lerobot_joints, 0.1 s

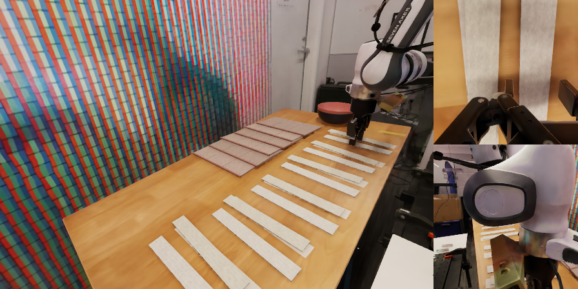R joints -30 19 5 -144 -9 163 -13, 420 -185 18, -1 -2 -100, 6 100 -2, 50. Camera 187 673 396, 71 -56 -43, -65 -76 -9
{"j1.pos": -29.9, "j2.pos": 18.7, "j3.pos": 5.2, "j4.pos": -144.1, "j5.pos": -8.7, "j6.pos": 163.3, "j7.pos": -13.0, "grip.pos": 60}

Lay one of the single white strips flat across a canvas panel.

{"j1.pos": -29.7, "j2.pos": 20.0, "j3.pos": 4.9, "j4.pos": -143.6, "j5.pos": -9.2, "j6.pos": 164.0, "j7.pos": -12.7, "grip.pos": 59}
